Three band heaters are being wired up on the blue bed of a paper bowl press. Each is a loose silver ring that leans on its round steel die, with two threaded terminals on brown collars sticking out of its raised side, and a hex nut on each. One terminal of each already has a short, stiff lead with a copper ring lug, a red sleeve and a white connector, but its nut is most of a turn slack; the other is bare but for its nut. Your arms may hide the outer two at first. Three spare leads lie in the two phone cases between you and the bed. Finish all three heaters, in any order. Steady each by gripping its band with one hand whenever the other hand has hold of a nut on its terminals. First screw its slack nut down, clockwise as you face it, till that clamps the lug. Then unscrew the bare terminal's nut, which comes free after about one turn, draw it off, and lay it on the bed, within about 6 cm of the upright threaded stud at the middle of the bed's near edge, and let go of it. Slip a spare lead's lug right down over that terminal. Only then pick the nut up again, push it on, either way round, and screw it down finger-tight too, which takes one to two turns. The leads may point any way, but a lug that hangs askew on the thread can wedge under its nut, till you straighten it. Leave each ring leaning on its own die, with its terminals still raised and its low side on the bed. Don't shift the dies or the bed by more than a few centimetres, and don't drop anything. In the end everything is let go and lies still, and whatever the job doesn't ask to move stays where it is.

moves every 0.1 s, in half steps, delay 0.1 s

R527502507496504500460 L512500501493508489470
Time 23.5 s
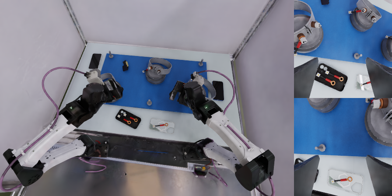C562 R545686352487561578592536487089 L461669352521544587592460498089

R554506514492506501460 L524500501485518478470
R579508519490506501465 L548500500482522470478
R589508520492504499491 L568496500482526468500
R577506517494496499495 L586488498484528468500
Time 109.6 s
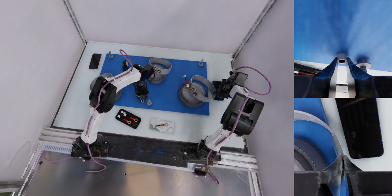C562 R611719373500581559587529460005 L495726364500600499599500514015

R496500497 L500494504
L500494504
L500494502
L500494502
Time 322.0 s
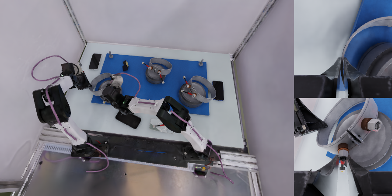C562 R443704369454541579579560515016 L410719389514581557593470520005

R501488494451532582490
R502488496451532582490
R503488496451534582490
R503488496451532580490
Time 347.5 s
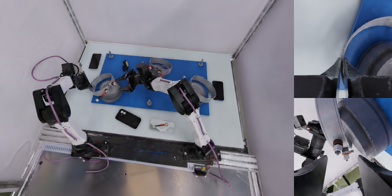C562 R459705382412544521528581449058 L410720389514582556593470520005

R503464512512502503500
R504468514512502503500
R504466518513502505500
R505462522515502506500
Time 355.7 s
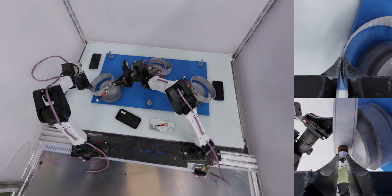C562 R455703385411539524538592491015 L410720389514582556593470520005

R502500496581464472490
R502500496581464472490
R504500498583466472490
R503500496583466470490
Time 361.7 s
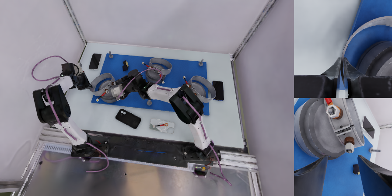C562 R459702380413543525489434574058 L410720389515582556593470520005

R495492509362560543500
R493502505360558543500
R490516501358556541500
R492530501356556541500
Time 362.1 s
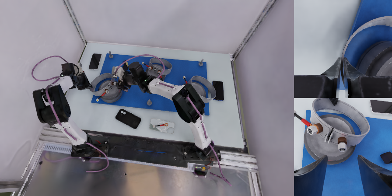C562 R459696381412540527526491596058 L410720389515582556593470520005

R492536501354556540500
R492534503356556541500
R489522505358556543500
R490514515383546536500
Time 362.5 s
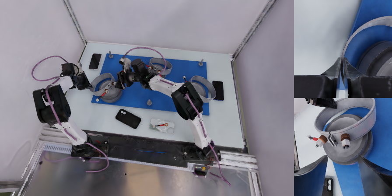C562 R460700380413543526548556568058 L410720389515582556593470520005

R491510525409536531500
R489508525429528527500
R488512520440522523500
R481516512446518521500
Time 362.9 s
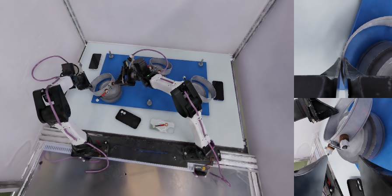C562 R460700382414543526549582528058 L410720389515582556593470520005

R475520511454514520500
R475518513468510516500
R474516515481504512500
R472512517491500511500
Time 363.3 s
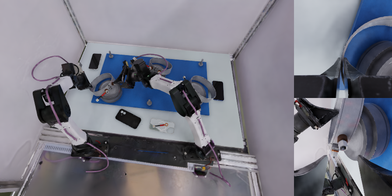C562 R459702381414545524547588505058 L410720389515582556593470520005

R470510518499498510500
R469514514501496508500
R475518511503496506500
R479516513505494505500
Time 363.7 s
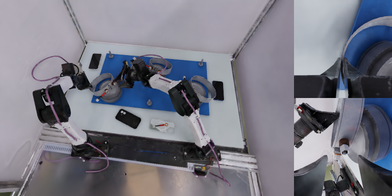C562 R457701383413544525545589501058 L410720389515582556593470520005

R483516510507494505500
R483514510507494505500
R483516510507494505500
R483516510507494505500
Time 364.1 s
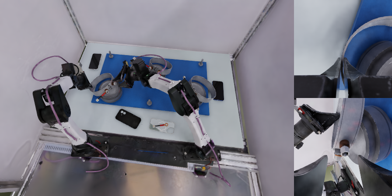C562 R456701384413543525545589501058 L410720389515582556593470520005

R487516506506494503500
R492508501504496503500
R494496499506496503500
R496488500506496503500
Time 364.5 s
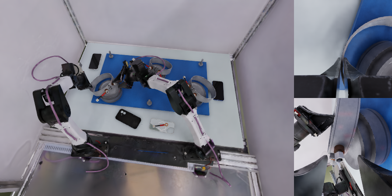C562 R455704385412542524544590502058 L410720389515582556593470520005

R498492500
R500496500
hold
hold
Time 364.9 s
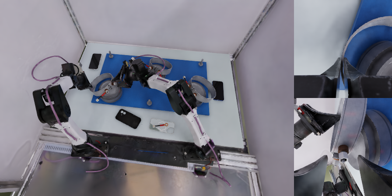C562 R455703385412540524542590505058 L410720389515582556593470520005

hold
R502502500498502498460
R502502498496504498460
R502502498496504498460
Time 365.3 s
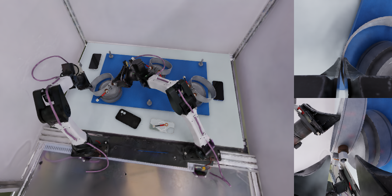C562 R455703385412540524542590505020 L410720389515582556593470520005

R502502498496504500480
R502500498496502500484
R500502498496502500485
R500502498510496497485
R502502498525490493490
R500500498547480486490
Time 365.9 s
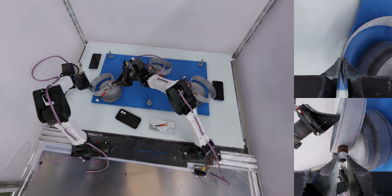C562 R455703385412540524543590507016 L410720389514582556593470520005

R500498498566472480490
R500500498578468477490
R502500496583466474490
R502500496589464471490
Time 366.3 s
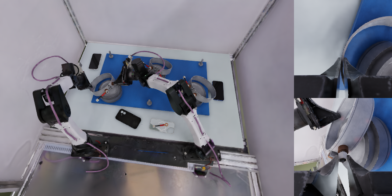C562 R454703385410538523544582536016 L410720389514582556593470520005

R502500496593462469490
R503502496595462468490
R504502498599458468490
R504502498599458468490
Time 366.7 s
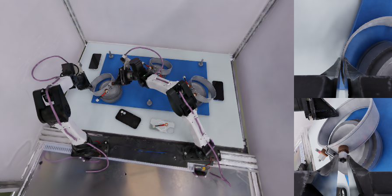C562 R454702384411538523542557571016 L410720389514582556593470520005

R504504498597460468490
R504504498593464471490
R506504497591466471490
R508504497591466471490
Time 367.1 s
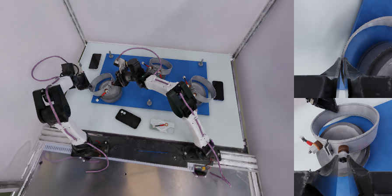C562 R453702384411539523532520592016 L410720389514582556593470520005

R508504501597462470490
R508504501599460470490
R508504501595462470490
R508504501591464473490
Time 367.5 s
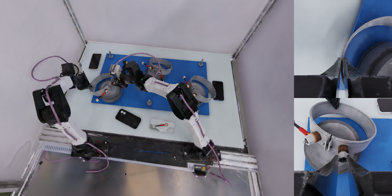C562 R453701383411539522513477596017 L410720389514582556593470520005

R508502501589464473490
R508502503591464473490
R508502503595462470490
R508502503597462472490
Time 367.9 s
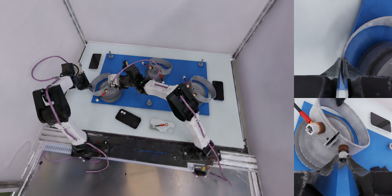C562 R453702382411540521494442581017 L410720389514582556593470521005

R508502503593464473490
R508502499582470476490
R509502493570474480490
R509500493554482483490
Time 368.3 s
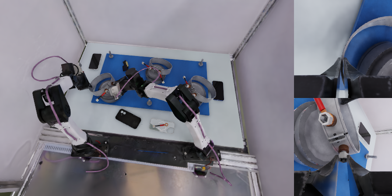C562 R453702382411539522477419554017 L410720389514582556593470521005

R514500498541488487490
R518498502527494489490
R520496500515496492490
R522496499509500493490
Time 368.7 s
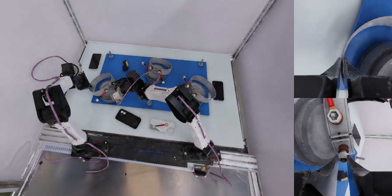C562 R453703381411539523471412538017 L410720389514582556593470521005

R520496500503502494490
R518496498
R518496498
R518496498
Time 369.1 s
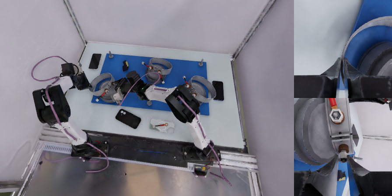C562 R454703381411539523471412537017 L410720389514582556593470521005

R518496498
R516496498
R510498497
R504498500
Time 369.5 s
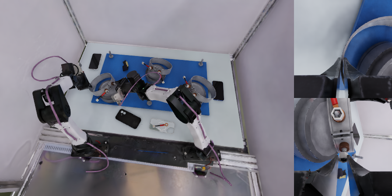C562 R455702380412541524469413537017 L410720389514582556593470521005

hold
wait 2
R506496499
R514494498
R526488495
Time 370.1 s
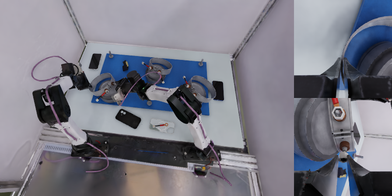C562 R456702380412542524469413537017 L410720389514582556593470520005

R536484494
R544484495491502489490
R546478498483504478490
R560472495478508470490
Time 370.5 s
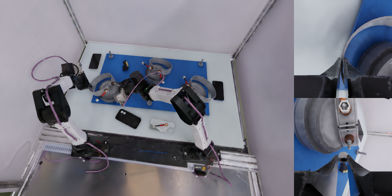C562 R462702378415548523464417542017 L410720389514581556593470520005

R574466495476510467490
R564470496481510472490
R574478497483510472490
R580488494482510470490
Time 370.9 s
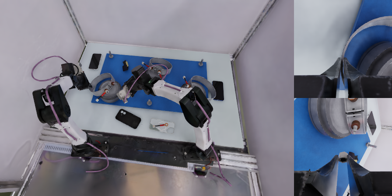C562 R472697377424562521455427552017 L410720389514581556593470520005

R585494490480510470490
R592490491482512470490
R594484491484514470490
R589484489485512472490
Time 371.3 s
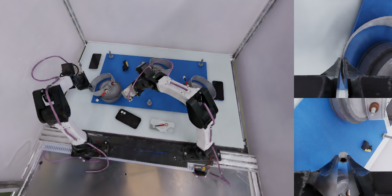C562 R485698374436575518448441561017 L410720389514581556593470520005

R591492487484514470490
R593500487484514468490
R583504488484514470490
R583510486484514466490
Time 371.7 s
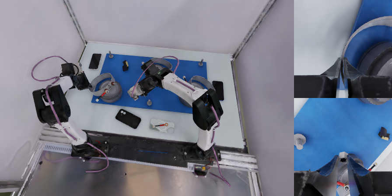C562 R499698371450585515444455570017 L410720389514581556593470520005

R583516486484516464490
R563512490486514471490
R559522487486516467490
R555530485484518464490
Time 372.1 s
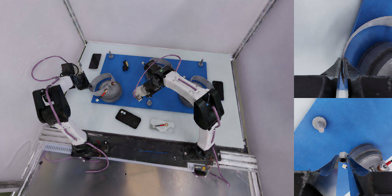C562 R509701368465593511442469575017 L410720389514581556593470520005

R541528491473558475490
R524526495465598490490
R510528499458632501490
R504528498453652508490
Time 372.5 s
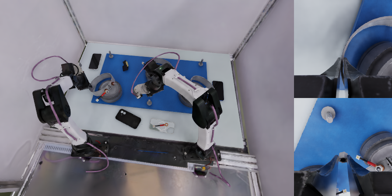C562 R514701367475596511468481593017 L410720389514581556593470520005

R504526498451660512490
R506524499451666514490
R504524498451668514490
R498522496451668514490
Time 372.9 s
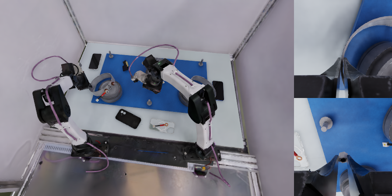C562 R515701367476597511540499592017 L410720389514581556593470520005

R492522497452668516490
R490522499452668516490
R490522503452668518490
R488522503452668518490
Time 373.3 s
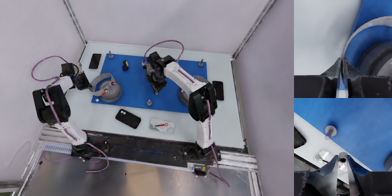C562 R516701366478597512594518527017 L410720389514581556593470520005

R499544494460632499490
R510560487468594482490
R514576486474564469490
R520596481475548463490
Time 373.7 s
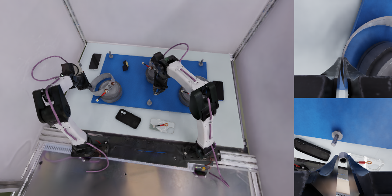C562 R517703366484598509597518482017 L410720389514581556593470520005

R518592484478534466490
R512588480483524476490
R508576485488518483490
R507572489490514487490
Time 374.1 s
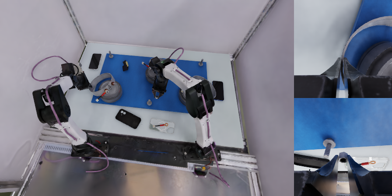C562 R519713363495600503595505469017 L410720389514581556593470520005

R500566498495512491490
R496558502497508492490
R498558502495506493490
R498558502495504493490
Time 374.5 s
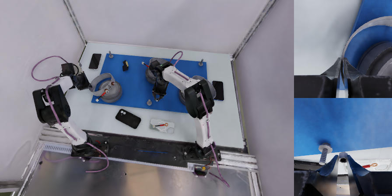C562 R519716362496600503594504466017 L410720389514581556593470520005

R500558502495504493490
R502560500493504493490
R502560498493504493490
R502554500493504493490
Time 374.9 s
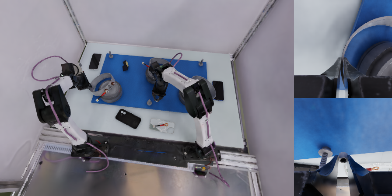C562 R518719363496600503594505465017 L410720389514581556593470520005

R502550498493502493490
R502544498493502493490
R504540498493502493490
R503540496493502491490
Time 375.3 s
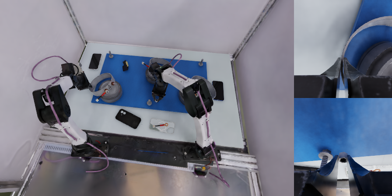C562 R518720363496600504594505465017 L410720389514581556593470520005

R503540496493502491490
R503536496493502493490
R502522498497502494490
R500504502
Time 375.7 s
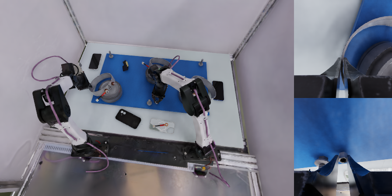C562 R519726362499600500593500464017 L410720389514582556593470520005

hold
hold
hold
hold
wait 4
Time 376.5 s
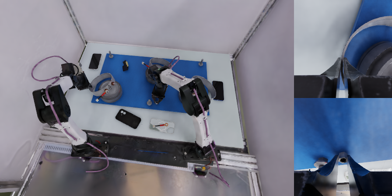C562 R519726362500600500593500464017 L410720389514582556593470520005

hold
R500498502502500500514
R500498502502500500510
R500498502502500500509
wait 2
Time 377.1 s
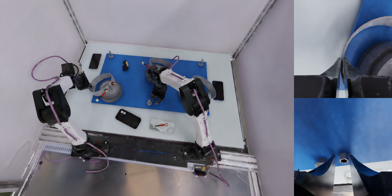C562 R518726363500600501593500464026 L410720389514582556593470520005

R502496498
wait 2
R500484498
R500472498
R500454498
R498438500
R506430503502510504500
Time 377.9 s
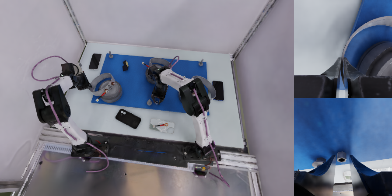C562 R519724361502600499593498464026 L410720389514582556593470520005

R515428504505522505500
R525436489505536505500
R532442478505548505500
R535458454503554506500
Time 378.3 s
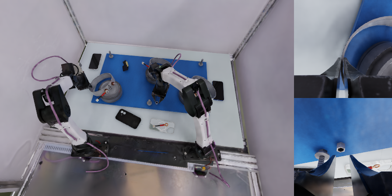C562 R521718360501600500589499454026 L410720389514582556593470520005

R529470440503556506500
R518484431503556506500
R510488430505556507500
R498490450507544507500
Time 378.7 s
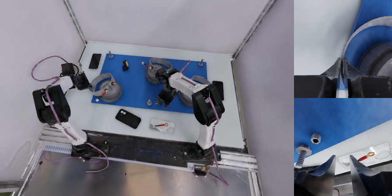C562 R529717346503600497572496430026 L410720389514582556593470520005

R492494447507542507500
R485498445507540507500
R489504441505538505500
R489502445505538505500
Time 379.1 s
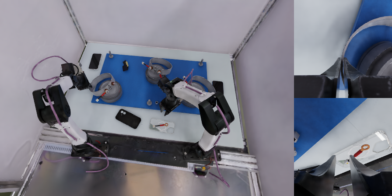C562 R529719336503600498560497420026 L410720389514582556593470520005

R487500459505536505500
R488502467505534505500
R489500473503528506500
R489500477503524506500
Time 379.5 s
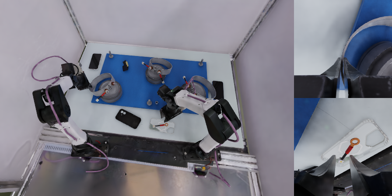C562 R528720329502600499548498412026 L410720389514582556593470520005

R490496487503518506500
R491496489503518506500
R491496489502520504500
R492498485500522504500
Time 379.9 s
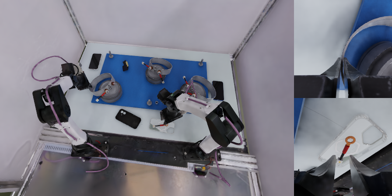C562 R528721327502600500541499409026 L410720389514582556593470520005

R492500483500522504500
R492500485500522504500
R493498491500518504500
R493494495500512504500
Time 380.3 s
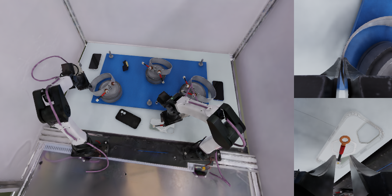C562 R528722324502600499532499405026 L410720389514582556593470520005

R494492499500508504500
R494492499
R496492498
R496492498
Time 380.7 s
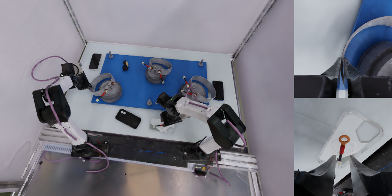C562 R527722324502600500529499404026 L410720389514582556593470520005

R496494497
R498496496
R498498496
hold
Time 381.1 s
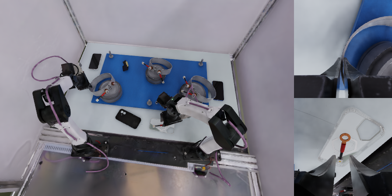C562 R527722324500600500529500404026 L410720389514582556593470520005

hold
hold
hold
R500512500
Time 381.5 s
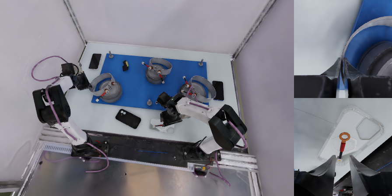C562 R527722324500600500529500404026 L410720389514582556593470520005

R498520500
R498528498
R496530500
R496530502
R497532504
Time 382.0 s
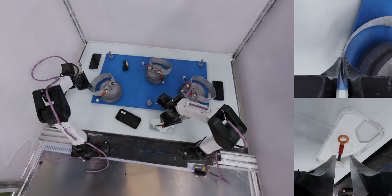C562 R527724323500600500529500404026 L410720389514582556593470520005

R496532502
R496530502
R496524502
R496518502
